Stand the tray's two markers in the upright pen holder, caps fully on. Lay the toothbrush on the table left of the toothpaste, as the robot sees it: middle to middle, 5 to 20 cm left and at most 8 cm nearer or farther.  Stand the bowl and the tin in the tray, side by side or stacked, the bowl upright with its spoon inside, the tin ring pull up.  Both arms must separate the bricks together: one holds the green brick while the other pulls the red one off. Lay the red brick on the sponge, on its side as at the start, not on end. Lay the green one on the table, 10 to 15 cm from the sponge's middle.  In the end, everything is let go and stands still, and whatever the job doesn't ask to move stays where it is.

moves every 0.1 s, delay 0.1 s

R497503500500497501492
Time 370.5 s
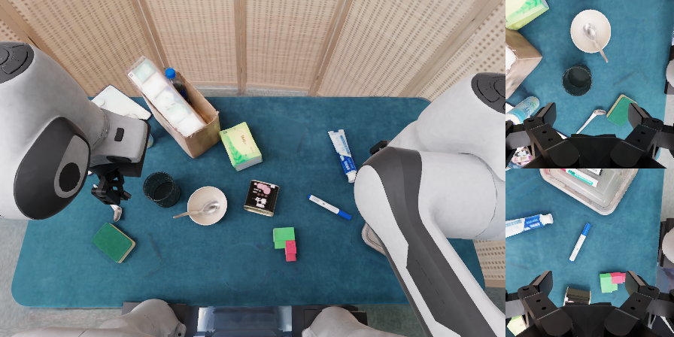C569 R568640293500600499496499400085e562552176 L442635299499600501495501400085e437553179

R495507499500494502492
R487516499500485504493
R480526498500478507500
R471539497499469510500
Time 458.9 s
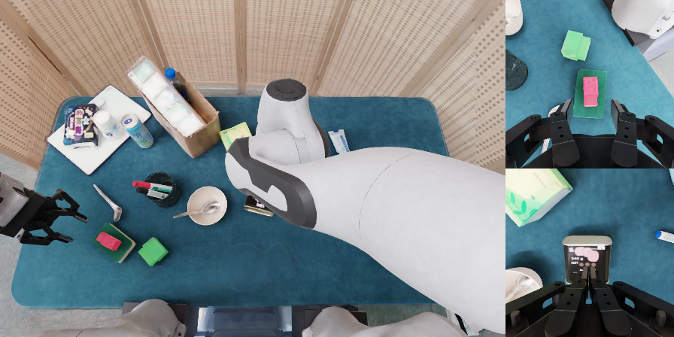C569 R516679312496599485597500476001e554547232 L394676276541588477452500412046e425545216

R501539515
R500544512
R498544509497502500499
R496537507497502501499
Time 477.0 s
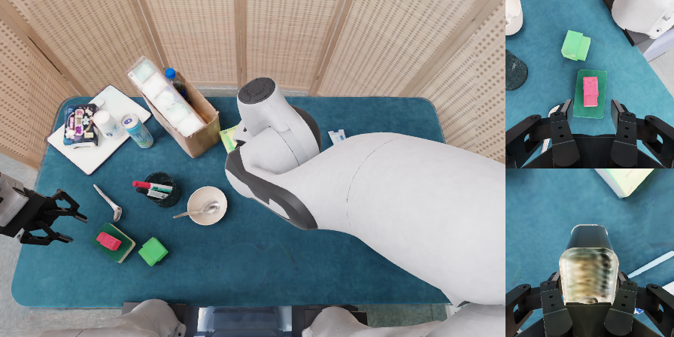C569 R529678317524597491541499591054e554548234 L394676276541588477452500412046e425545216

R583487452500508504490
R582489453501507504490
R580491456502507503490
R578492458502506503490
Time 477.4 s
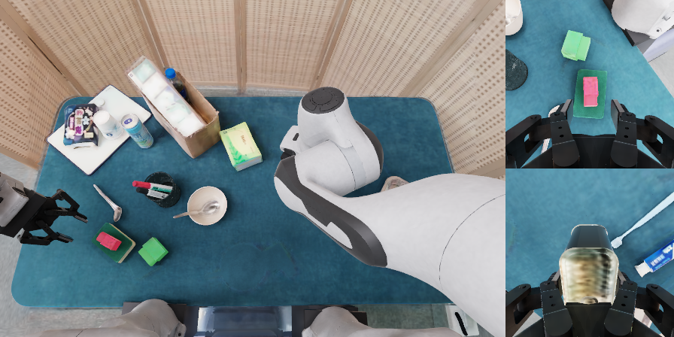C569 R552674307522597487550500586054e562545221 L394676276541588477452500412046e425545216

R577495459502506503490
R576498460502506504490
R575502460502507504490
R575505461503507504490
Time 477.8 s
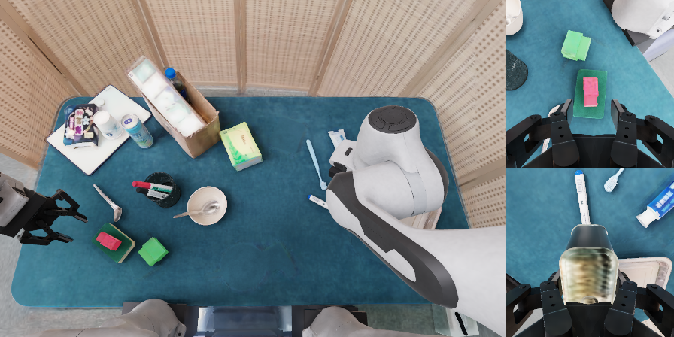C569 R581673294521596484560500580054e568545206 L394676276541588477452500412046e425545216

R573509463503507504490
R572511465504506504490
R560523472504505503490
R548533479504503503490
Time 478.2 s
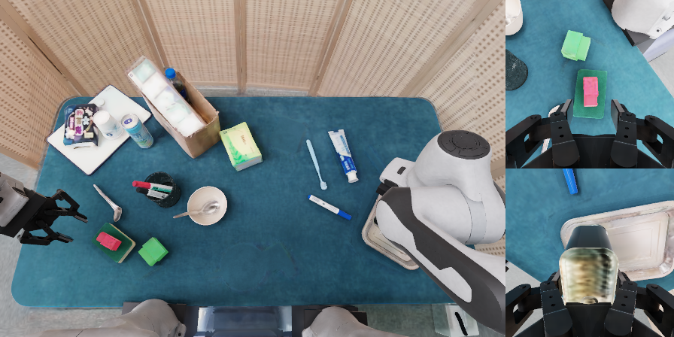C569 R605675282519596481569501573054e570545200 L394676276541588477452500412046e425545216

R527541489503501503490
R512547497502499502490
R504544502500497501490
R502540505500497501490
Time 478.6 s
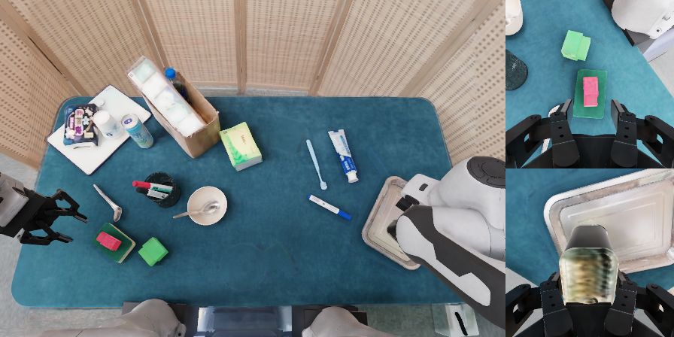C569 R615684277516597484572500570054e572545204 L394676276541588477452500412046e425545216

R502532505
R503525505
R504519505
R504514505
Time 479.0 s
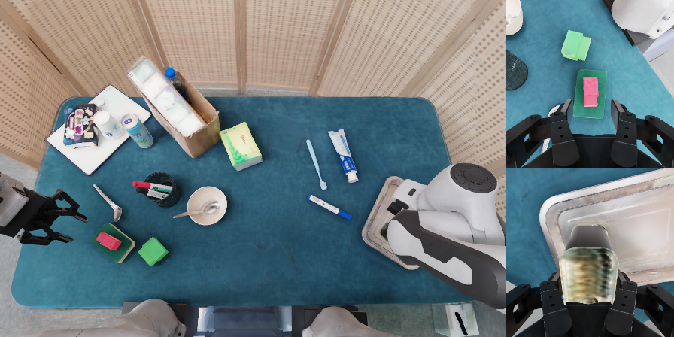C569 R614692276516597483570501571054e573545215 L394676276541588477452500412046e425545216

R505510506
R505507506
R505506506
R505505506
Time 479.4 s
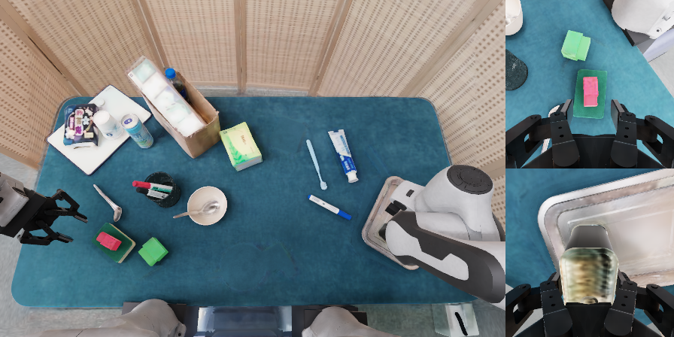C569 R614694276515597483570502571054e574545217 L394676276541588477452500412046e425545216

R505505506
R504505505
R503504504
R501503503
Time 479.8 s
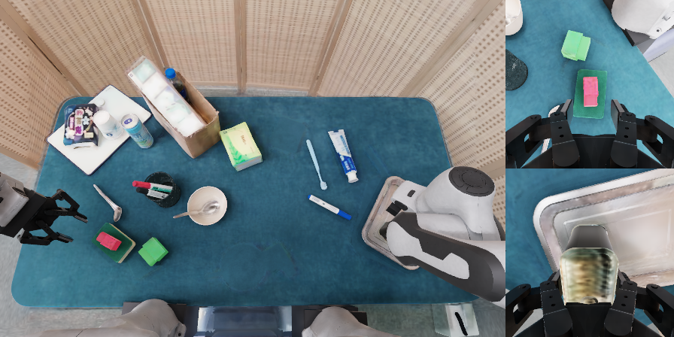C569 R615695277515598484570500571054e574545219 L394676276541588477452500412046e425545216

R500501503
R499500502
hold
hold
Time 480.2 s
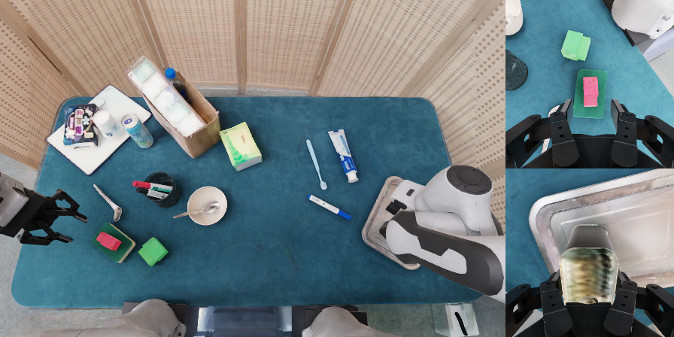C569 R615695278516597484570500572054e575545221 L394676276541588477452500412046e425545216

hold
hold
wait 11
R499499499500500500516
R499499499500500500516
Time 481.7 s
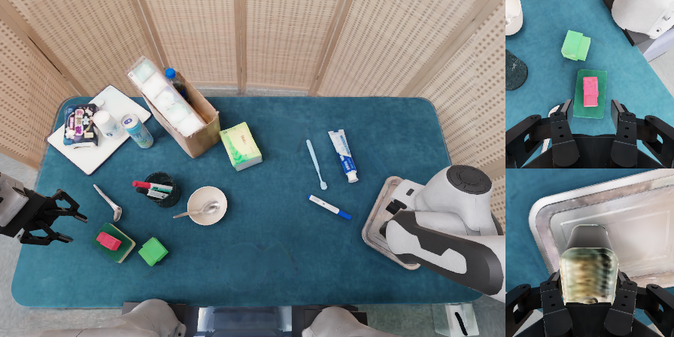C569 R615695278516597484570500571054e575545221 L394676276541588477452500412046e425545216

R499499499500500500516
R499499499500500500511
R499499498
R499500498
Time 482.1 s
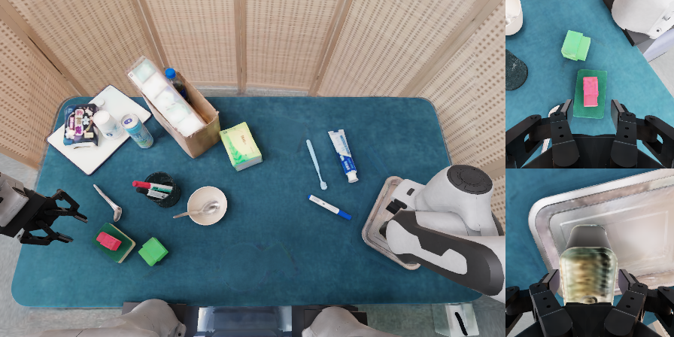C569 R615695278516597485570500571070e574545220 L394676276541588477452500412046e425545216

R499500497
R499501497
R499501498
R499501498
hold
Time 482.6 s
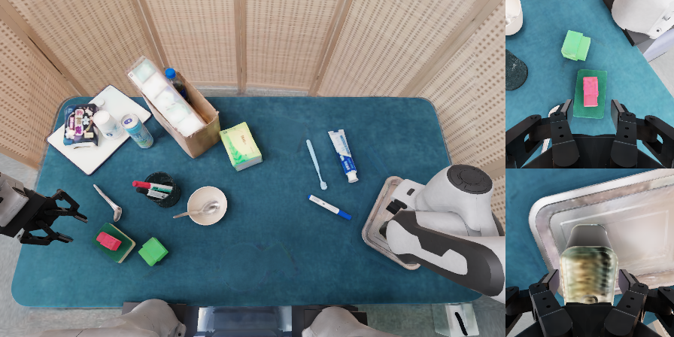C569 R615695278516597484570500571070e574545220 L394676276541588477452500412046e425545216

R497488501
R495476503
R488454507
R481436512501501501500
R456440518501503504466
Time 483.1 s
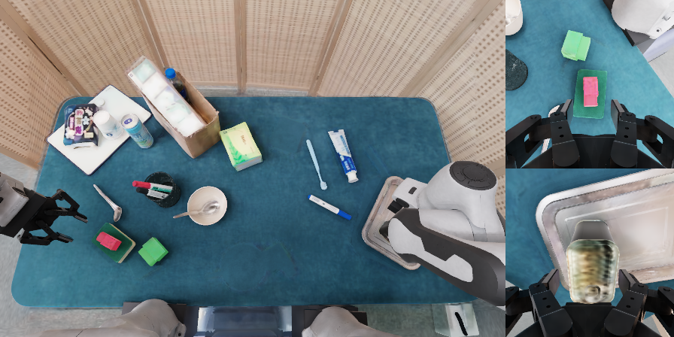C569 R615689277517597482570501571070e573545213 L394676276541588477452500412046e425545216

R432452523502506508466
R412471526502508510469
R403486526500508511483
R401496524499509511500
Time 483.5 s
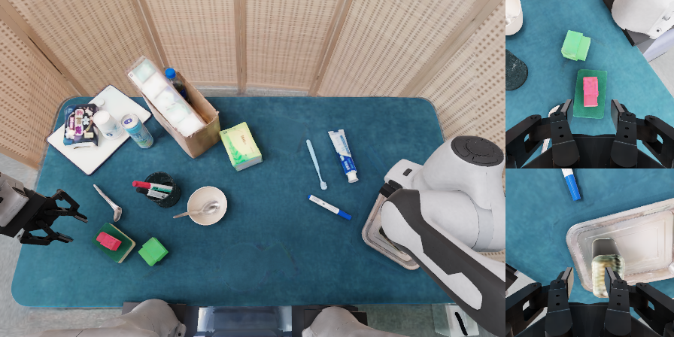C569 R597674282511598483574503567037e571546197 L394676276541588477452500412046e425545216

R402500523498509511500
R404501523498509511500
R405502525497509510500
R406505528497509510500
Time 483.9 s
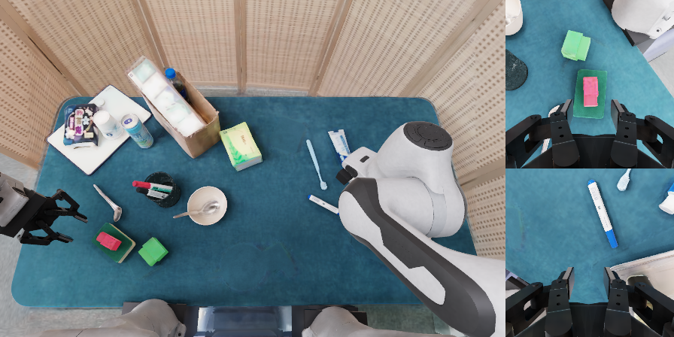C569 R569673287500599483579511561036e572546198 L394676276541588477452500412046e425545216

R405509530497509510500
R404515533497509510500
R404520535497509509500
R404525535498509509500
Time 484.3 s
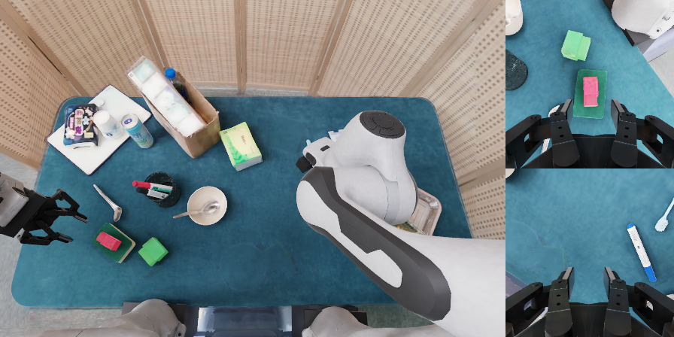C569 R545672291489598483582518554036e571545203 L394676276541588477452500412046e425545216

R403527535498508509500
R406529534498508508500
R408530534498508508500
R420529531499507507500
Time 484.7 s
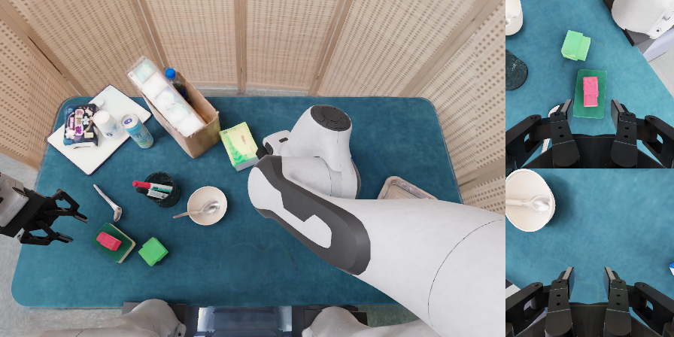C569 R518675297479596483584526548036e563544217 L394676276541588477452500412046e425545216

R430527529499507506500
R446524525500506505500
R457521521500505504500
R466518518500504504500
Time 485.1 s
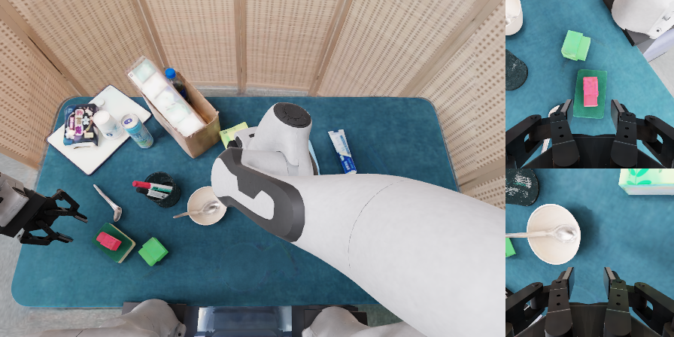C569 R497680302473595484584532543036e554547229 L394676276541588477452500412046e425545216

R471517516500504503500
R477515514500503503500
R482514512500503502500
R485514510500503502500
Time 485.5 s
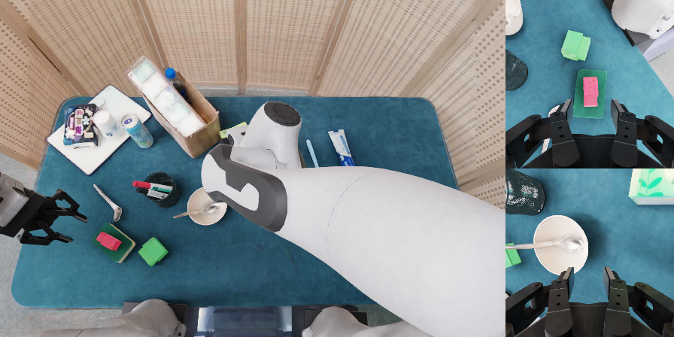C569 R493681304471594484585533542036e551548232 L394676276541588477452500412046e425545216

R486513510500502502500
R486513510
R486513510
R488513508
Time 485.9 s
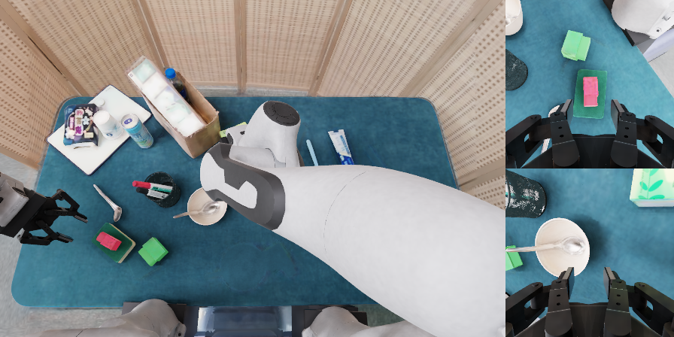C569 R492681304470594485585533541036e551548232 L394676276541588477452500412046e425545216

R493513505
R497510502
R501505501
hold
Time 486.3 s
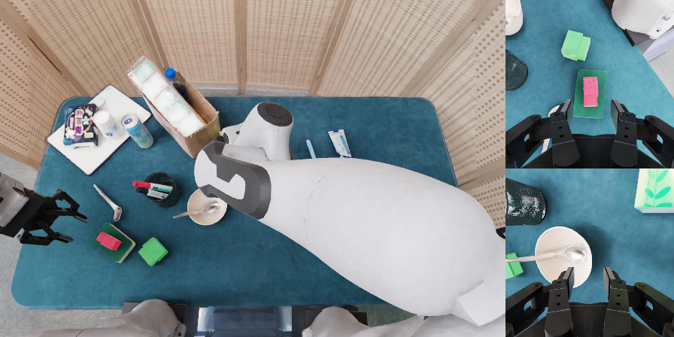C569 R489685306469594485585534540036e547550236 L394676276541588477452500412046e425545216

R502496499
R502495499
R503496499
R503496498
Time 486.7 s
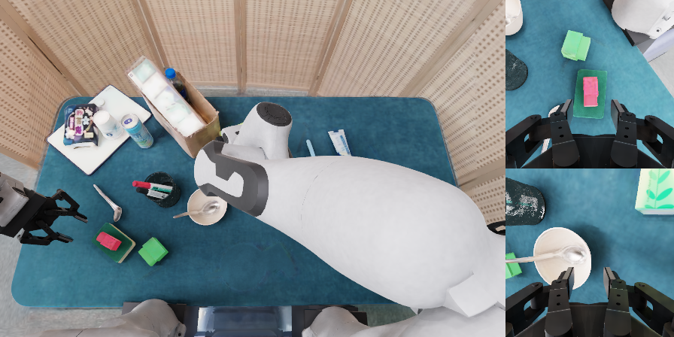C569 R488685307469594485585534541036e547550237 L394676276541588477452500412046e425545216

R503496498
R503496498
R503496498
R503496498
R503498497
R503499496
R503500496
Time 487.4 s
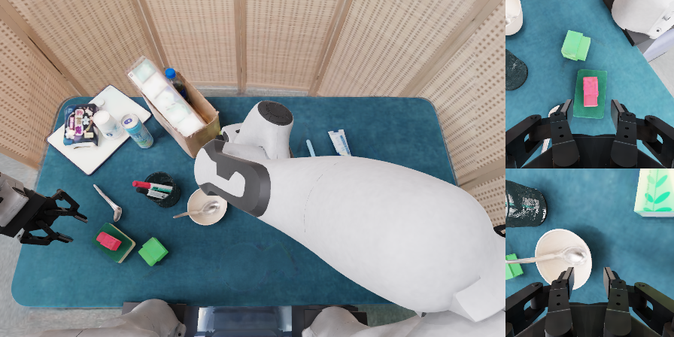C569 R488684307469594486585534541036e547550236 L394676276541588477452500412046e425545216

R502501496
R501501497
hold
hold
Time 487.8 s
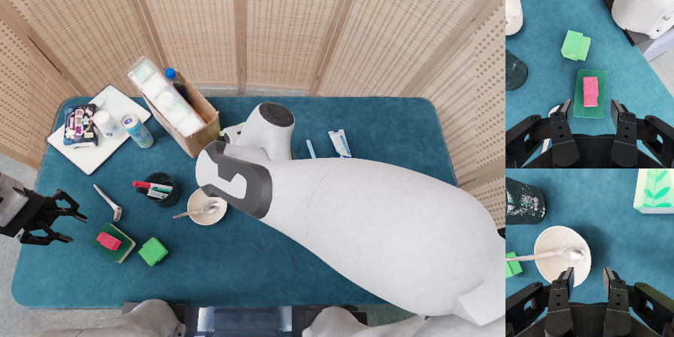C569 R489685306469594485585534540036e548549236 L394676276541588477452500412046e425545216

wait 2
R496508499
R494516498500498500500
R489530497
R485543496500497499500
R484548498
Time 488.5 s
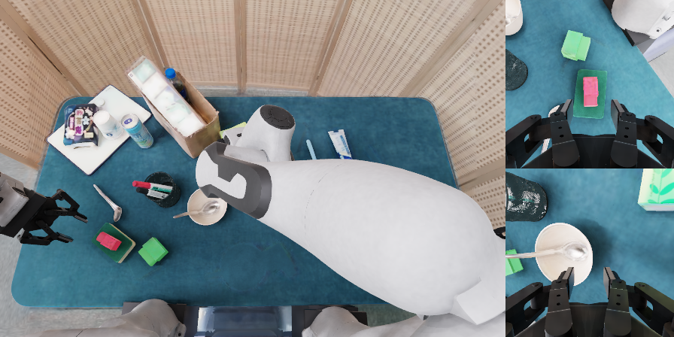C569 R488686305468593484584536542036e547550237 L394676276541588477452500412046e425545216

R485549501
R486541504
R486532507
R486524509
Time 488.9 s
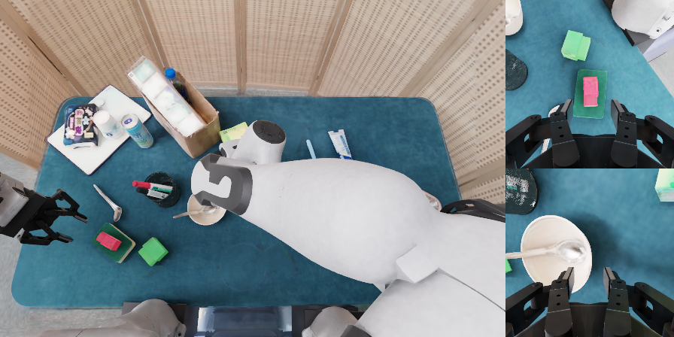C569 R487696302470594483583535543036e542553242 L394676276541588477452500412046e425545216

R487519510
R488516510
R489514510
R490513510
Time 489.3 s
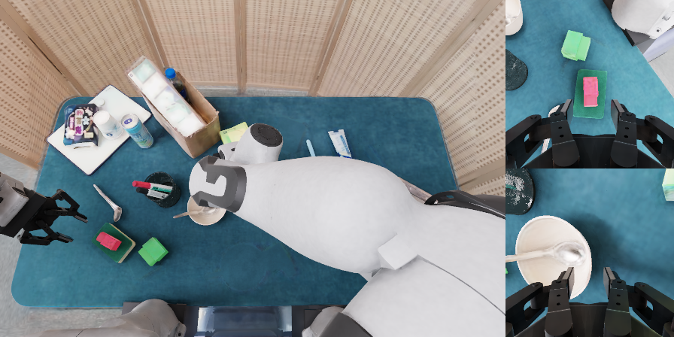C569 R486699301470594483583535543036e541554244 L394676276541588477452500412046e425545216

R490513510
R490513510
R492513508
R494511505
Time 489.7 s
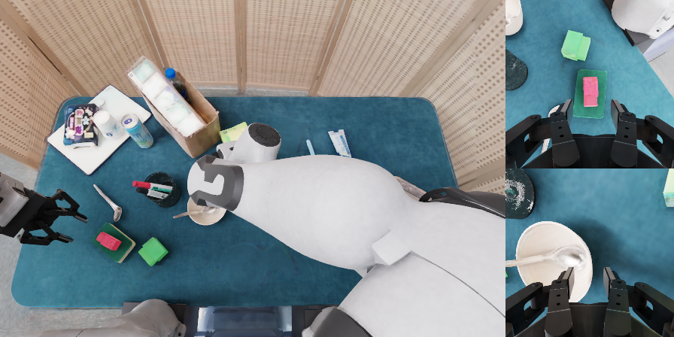C569 R484700303469594484583535543036e540555245 L394676276541588477452500412046e425545216

R497508502
R499503500
hold
R501495499
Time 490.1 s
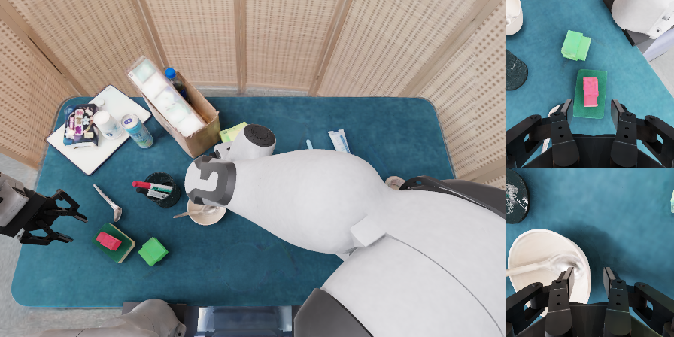C569 R483703304470594484584534543036e538557248 L394676276541588477452500412046e425545216

R501495499
R501495498
R502495498
R502495498
R502495498
R502496498
R502497497
R503498496
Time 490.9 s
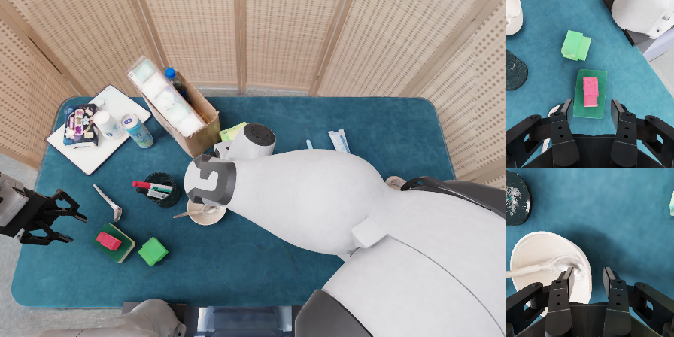C569 R483702305470594484584534543036e538557248 L394676276541588477452500412046e425545216

R503499496
R503500496
R502500497
R501500498
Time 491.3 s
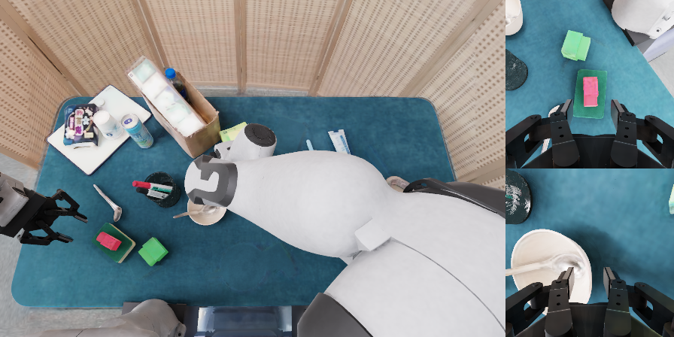C569 R483702304470594484584534543036e538557247 L394676276541588477452500412046e425545216

hold
hold
hold
hold
R500500500500500500464
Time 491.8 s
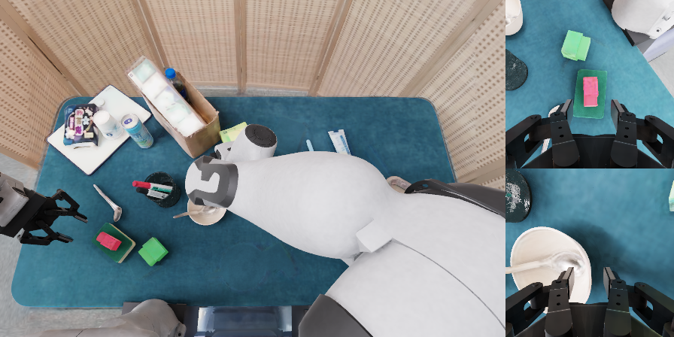C569 R483702304470594484584534543036e538556247 L394676276541588477452500412046e425545216

R500500500500500500464
R500500501500500500466
R500500501500500500481
R500500501500500500495
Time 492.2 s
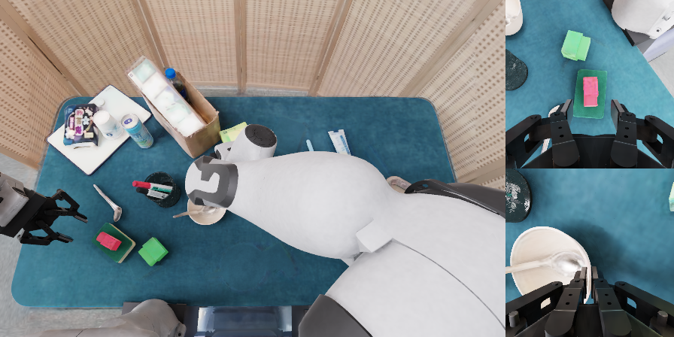C569 R483702304470594484584534543005e539556246 L394676276541588477452500412046e425545216

R500500500500500500495
R500500501500500500495
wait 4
R500489500
R500477500
R508456500
R517439499500501500495
R541433497500504499495
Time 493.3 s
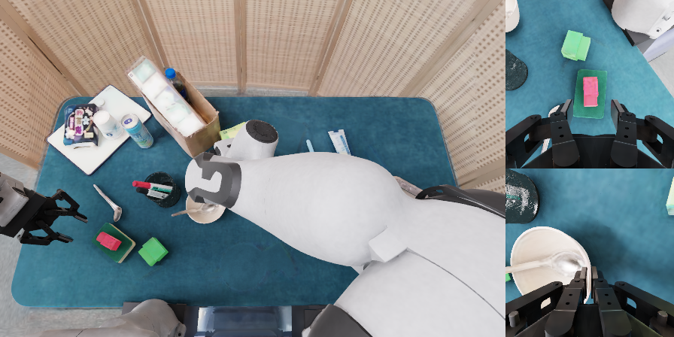C569 R483697305469594484583535543005e541554243 L394676276541588477452500412046e425545216

R563434494500507498495
R582444491500508498495
R593453490500509498495
R597461490500510497495
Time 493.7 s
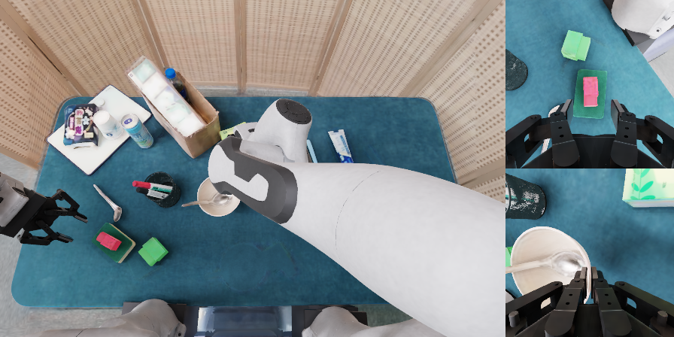C569 R498678305467593485585536539005e554547229 L394676276541588477452500412046e425545216

R596466490500509497495
R595470491500509497495
R594473492501509497495
R595478493501509497495
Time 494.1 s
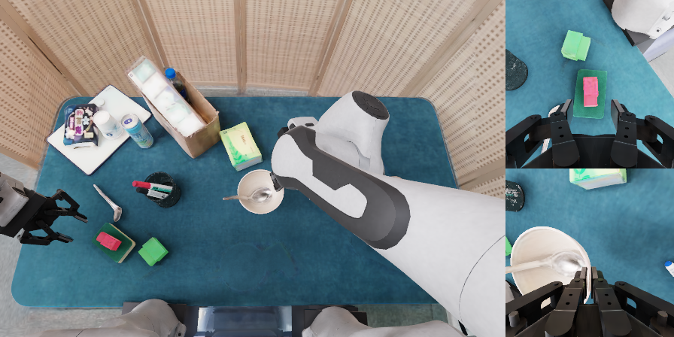C569 R522669304466593487588536532005e565544216 L394676276541588477452500412046e425545216

R596481493501508498495
R597487494501508498495
R598492494501508497495
R598498495501508497495
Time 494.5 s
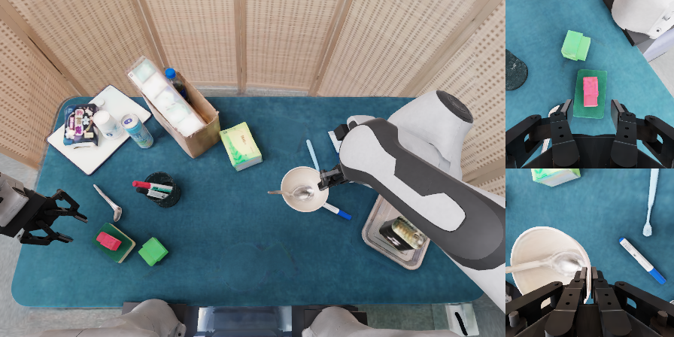C569 R553663303464593492591537521005e572545204 L394676276541588477452500412046e425545216

R598502495500508497495
R598507497499507497495
R600511499498507496495
R602519502497507495495
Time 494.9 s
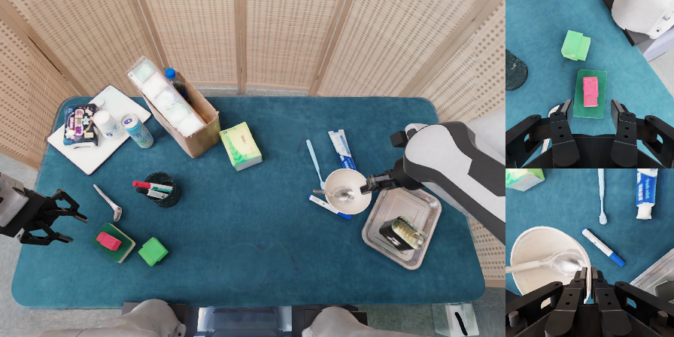C569 R580663300462593498592538513005e574545202 L394676276541588477452500412046e425545216

R604526503496507495496
R605534503495506495496
R605539503494507495496
R602543505494507496496
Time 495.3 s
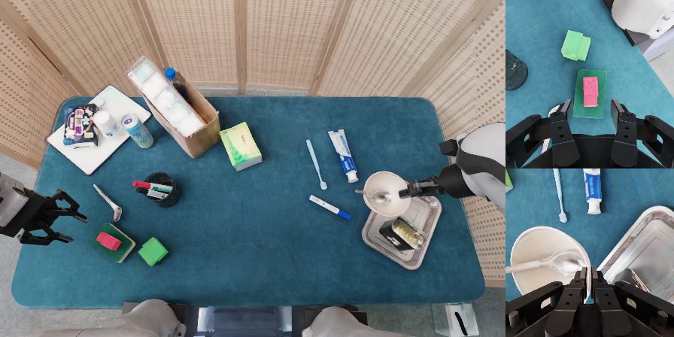C569 R606668299462593503593538506005e576545212 L394676276541588477452500412046e425545216

R600547506494507496496
R587553506494505496496
R574558505494503497496
R552559504494501498496
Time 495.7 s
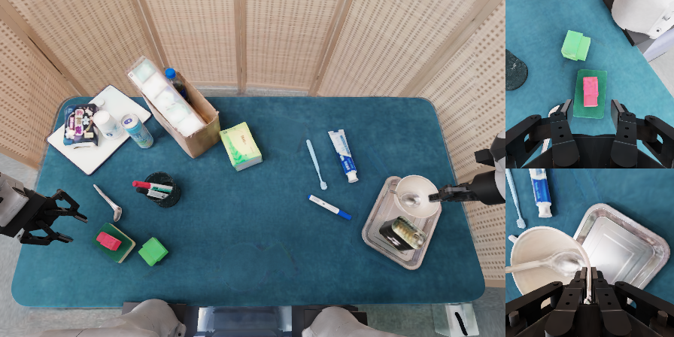C569 R631678299464593506593536498005e579549233 L394676276541588477452500412046e425545216

R534557504495500498496
R521549505496499499496
R514541506497499498496
R513532506
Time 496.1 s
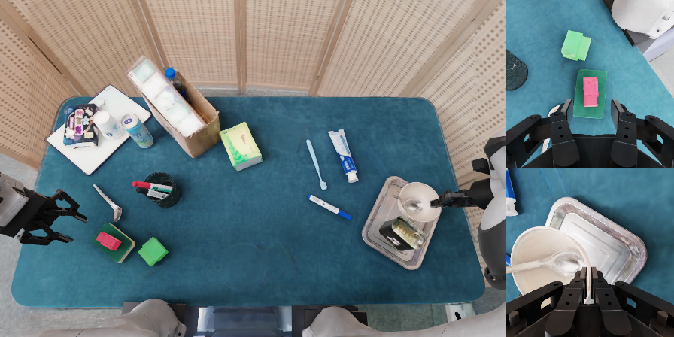C569 R639691298464593503593536495005e582556249 L394676276541588477452500412046e425545216

R513526505
R513521505
R513519504
R513516504
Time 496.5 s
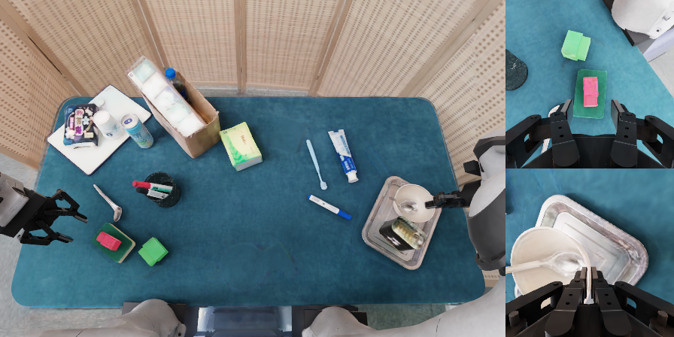C569 R639697299465594502593535495005e583559254 L394676276541588477452500412046e425545216

R512514503
R512512503
R512512504
R512512504
R512512504
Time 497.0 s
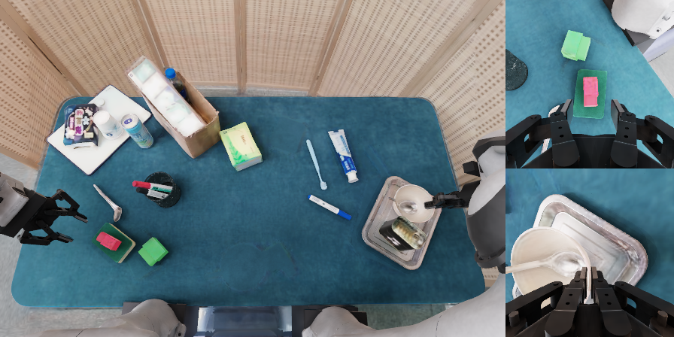C569 R639698299465594502593535495005e584560255 L394676276541588477452500412046e425545216

R511511503
R508509501
R504505501
hold
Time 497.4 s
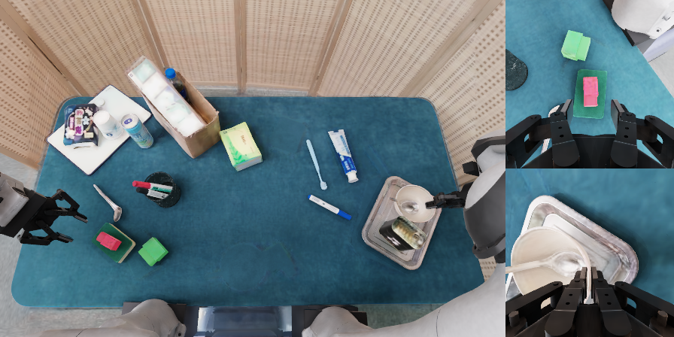C569 R642701300466594501594534495005e585562257 L394676276541588477452500412046e425545216

R499498501
R498498500
R499498499
R499498499
R499498499
R499498499
R499498499
R499498499
R499498499
R499498499
R499498499
R499498499
R498498499
R498498499
R498498499
R498498499500500500526
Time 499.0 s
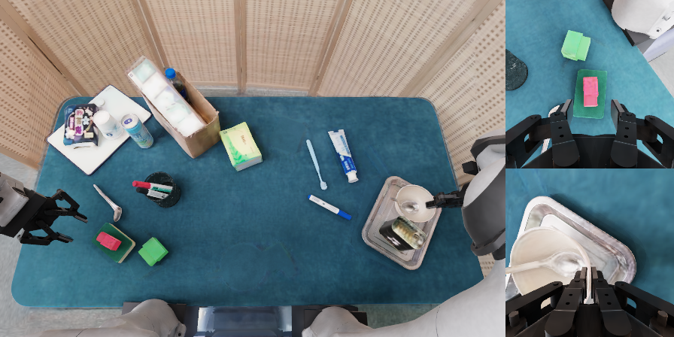C569 R642702300466594501594534496005e585562258 L394676276541588477452500412046e425545216

R498498499500500500526
R498498499500500500525
R498499499500500500513
R498500498
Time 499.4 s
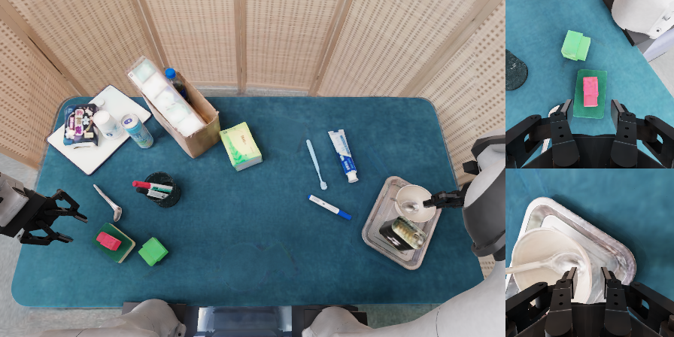C569 R642701300466594502594534496029e585562257 L394676276541588477452500412046e425545216

R499501498
hold
hold
hold
